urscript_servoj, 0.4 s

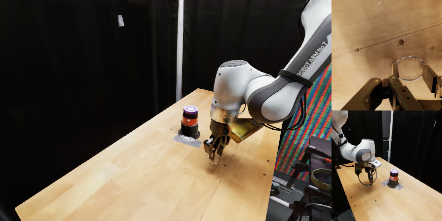R joints 12 24 9 -130 -7 155 41, 496 193 28, 0 0 -100, 26 96 0, 42. Camera 350 671 473, 56 -68 -48, -77 -63 0
servoj([0.2068, 0.4144, 0.1497, -2.2703, -0.1260, 2.7012, 0.7128])
rq_move(134)

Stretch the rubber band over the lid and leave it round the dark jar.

servoj([0.2167, 0.4334, 0.1589, -2.2411, -0.1504, 2.6859, 0.6432])
rq_move(160)
